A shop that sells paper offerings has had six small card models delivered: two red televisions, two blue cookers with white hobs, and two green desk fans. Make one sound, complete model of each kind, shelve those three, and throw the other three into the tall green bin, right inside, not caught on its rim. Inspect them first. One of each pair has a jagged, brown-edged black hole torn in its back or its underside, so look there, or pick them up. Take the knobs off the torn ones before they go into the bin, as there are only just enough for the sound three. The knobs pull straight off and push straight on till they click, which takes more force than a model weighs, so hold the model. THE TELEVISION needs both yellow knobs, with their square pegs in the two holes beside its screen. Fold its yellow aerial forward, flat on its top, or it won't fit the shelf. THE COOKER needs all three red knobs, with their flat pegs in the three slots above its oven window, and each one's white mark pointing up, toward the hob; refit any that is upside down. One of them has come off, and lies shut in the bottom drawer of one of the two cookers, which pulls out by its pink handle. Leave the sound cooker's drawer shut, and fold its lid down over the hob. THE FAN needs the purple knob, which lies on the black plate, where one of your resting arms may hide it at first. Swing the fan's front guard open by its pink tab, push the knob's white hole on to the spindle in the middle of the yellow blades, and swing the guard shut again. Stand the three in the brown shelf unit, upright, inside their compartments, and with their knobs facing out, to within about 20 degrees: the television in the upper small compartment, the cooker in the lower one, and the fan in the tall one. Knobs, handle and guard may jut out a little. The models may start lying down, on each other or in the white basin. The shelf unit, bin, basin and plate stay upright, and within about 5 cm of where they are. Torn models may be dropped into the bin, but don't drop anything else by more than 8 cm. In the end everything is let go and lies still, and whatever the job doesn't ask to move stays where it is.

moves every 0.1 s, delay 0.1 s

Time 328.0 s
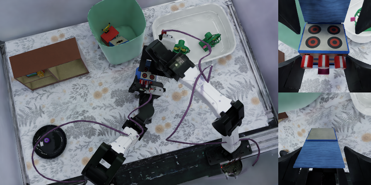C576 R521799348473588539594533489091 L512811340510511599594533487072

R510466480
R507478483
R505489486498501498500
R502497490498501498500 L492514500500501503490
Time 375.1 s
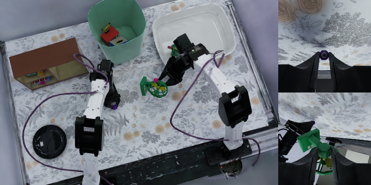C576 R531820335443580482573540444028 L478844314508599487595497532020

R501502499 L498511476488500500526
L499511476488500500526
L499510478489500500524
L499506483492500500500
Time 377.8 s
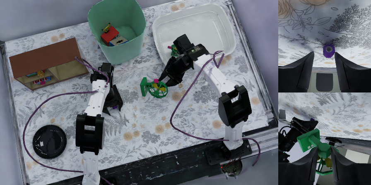C576 R531820335443580481573539444028 L477847308508597477595500533045

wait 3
L499497501
L499492502
L498481504
L497471506
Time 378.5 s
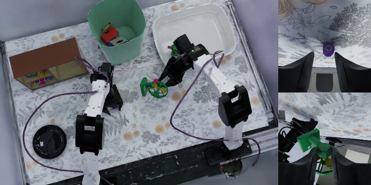C576 R531820335443580481573539444028 L477846309508597477595500533045

L494457498503499499500
L492448485505498498500
L498436478508500498500
L507429480510502497500
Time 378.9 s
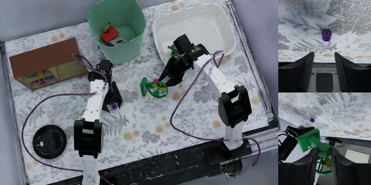C576 R531820335443580481573539444028 L477835309509598483594497533045

L521434493513505497500
L533444501513507496500
L544454513516509496500
L548460520519510495500
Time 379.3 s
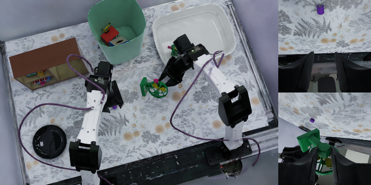C576 R531820335443580481573539444028 L482813307511599499596489527045

L545467524520509494500
L541471528521508494500
L533478529519505494500
L533480533521505494500
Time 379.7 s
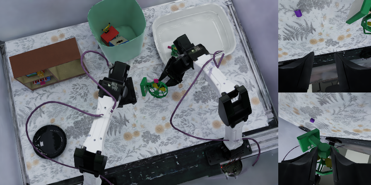C576 R531820335443580481573539444028 L496803311517597515597481512045

L535481536522506493500
L532482533521505494500
L536480536523506493500
L535479536523506493500
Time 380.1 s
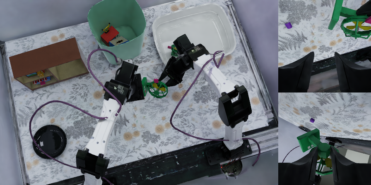C576 R531820335443580481573539444028 L504801315522594525597476504045

L534480537523506493500
L524484531518504495500
L521487529517504496500
L519490527515503496500
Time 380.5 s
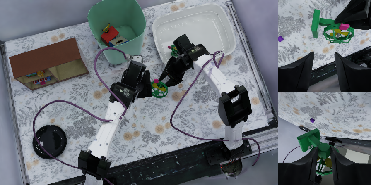C576 R531820335443580481573539444028 L512798321529588536595470495045

L519491526515503497500
L517494524514503497500
L515496522512503498500
L514498520511503499500
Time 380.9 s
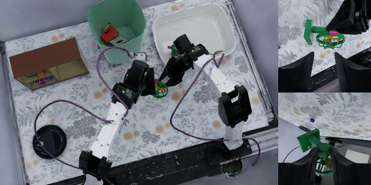C576 R531820335443580481573539444028 L517797325534584543594467490045

L513496520511502499500
L513497520510502499500
L512499519510502499500
L509500517508502499500
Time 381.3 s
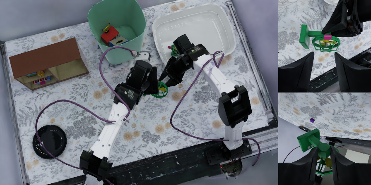C576 R531820335443580481573539444028 L519795326535581546593467487045

L507501516507501500500
L505501514506501500500
L505502513506501500500
L505501513506501500500
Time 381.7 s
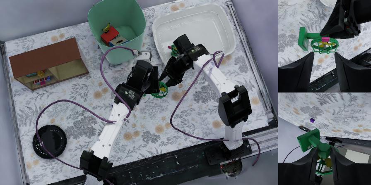C576 R531820335443580481573539444028 L520795327536580548593466486045

L504502513505500500500
L504501511505500500500
L503502509503500500500
L502504506
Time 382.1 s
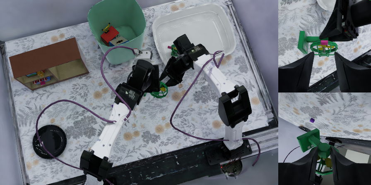C576 R531820335443580481573539444028 L521795329537578551593467484045

L501504503
L500505501
L500506500
L500505500
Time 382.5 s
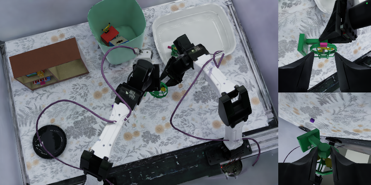C576 R531820335443580481573539444028 L521794330537577552593467483045

L500505500
L500504500
L500502500
hold
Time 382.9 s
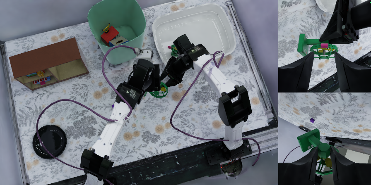C576 R531820335443580481573539444028 L521796331537578551593467483045

L500498499
L500498499
L500498499
L500498499
L500498499
L500498499
L500498499
L500498499
L502504502499500501500
L504510506
L506514509498499502500
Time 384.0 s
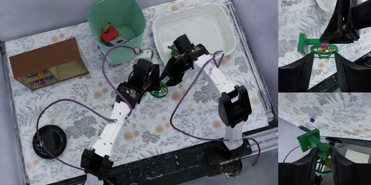C576 R531820335443580481573539444028 L522796331537578551593467483045

L506519509498499502500
L505516509
L503511506
L502505505500499500500
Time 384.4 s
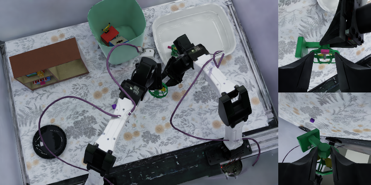C576 R531820335443580481573539444028 L523801332535580549594469484045

L502503506
L502503505
L502502504
L501501503
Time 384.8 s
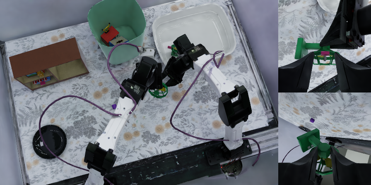C576 R531820335443580481573539444028 L523802333535580549594469484045

L501501503
L501501503501499500465
L501501503501499500465
L501500503501499500475
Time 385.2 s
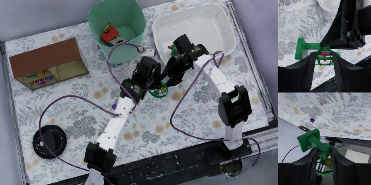C576 R531820335443580481573539444028 L524802333535580549594469484027

L499501502500499500493
L499501502500500500493
L499501502500500500493
L499499498502499500490
L498497494504499500490
L495492484508497499504
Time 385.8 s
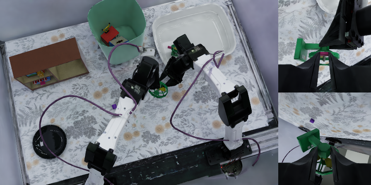C576 R531821335443580482573539444028 L524802333535580549594469484018

R499498499 L491487474513495499500
R498496499 L488483464516493499490
R497496500 L487483458516493499490
R499497503 L490488456515494499504
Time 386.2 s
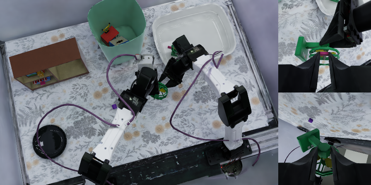C576 R531821333444580480574538445028 L522800329533572561594469485018

R500499507 L491495455514494498500
R501501509503501500490 L493504454513495498490
R501501509503501500490 L495510453512495498490
R501501508503501499490 L498517455512495498490
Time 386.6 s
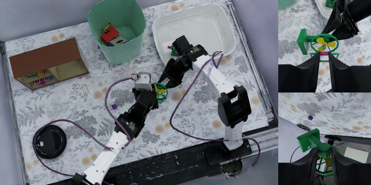C576 R530820332443579478574538444028 L520796319530557576594470486018

R501501508503501500490 L500523455511495498490
R500500508503502500490 L502528458511496498490
R499499507 L503530463509497499490
R498499505 L502527471506498499490
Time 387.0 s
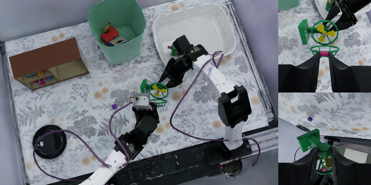C576 R531821334444580480574538445028 L520800308526543587595470487018

R497498502 L502525477505498499490
R497498499 L502522481505499499490
R498498497 L502521482505500499490
R498498496 L502519483503501499490
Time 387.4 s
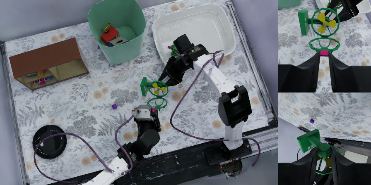C576 R531821336443580482574540446028 L521805303522535591595470489018

R499498496 L502518485502501500490
R499498496 L502516486501502500490
R499498496 L503518487501502501504
R499498497 L504519488501502501500
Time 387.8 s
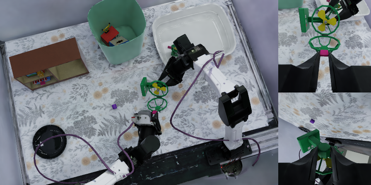C576 R531821335443580482573539444028 L521807301520530593595469489018

R499498498 L503520489500502501490
R499498497 L503519490499503502490
R499498497 L502517490499504502490
R499498497 L502516491498504502504
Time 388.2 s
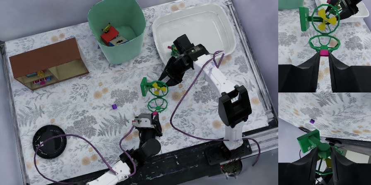C576 R531821335443580482573539444028 L522808300519526595594469490018

R499498497 L502516491497504502500
R499498498 L502516491497505502520
R499498498 L502516491496505502520
R500499498 L502513493497504502516
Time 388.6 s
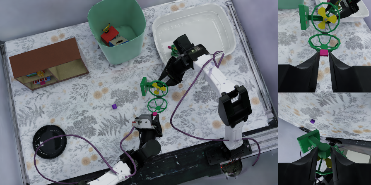C576 R531821335443580482572539443028 L522810299520527594595470489028

R502501499501497499490 L500504498
R503502499502497499490
R503502499502497499490 L497499501
R503504498501497498490 L497499501
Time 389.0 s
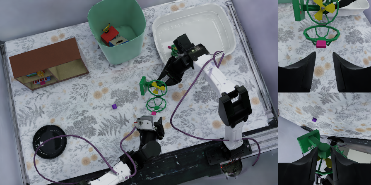C576 R530819336441579482571540442028 L523812298523529593594470486037

R503504498501498498490 L498499500
R503504498 L498499500
R503504499 L498499500
R503504499 L498499500
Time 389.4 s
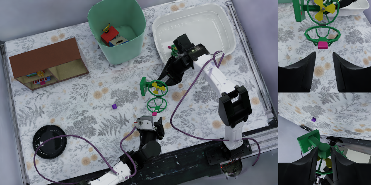C576 R530820335441579482572541444028 L523812298523529593594470486037

R503503499 L498499500
R502503499 L498499500
R501502499 L498499501
L498499501
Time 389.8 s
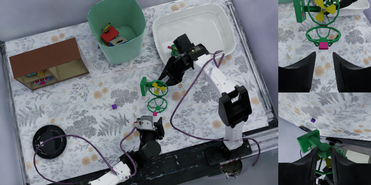C576 R531820336442580482573540444028 L523813298523529593594470486037

L498499500
hold
L496501495500499501508
L493503490501498501508
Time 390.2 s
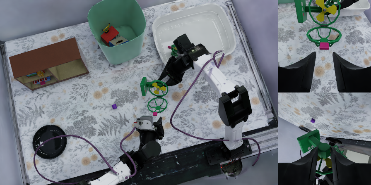C576 R531820336443580482573540444028 L523813298522529593595470487037

L489507487501497502506
L487508486501496503500
L484510489502494503500
L481512491502493504500
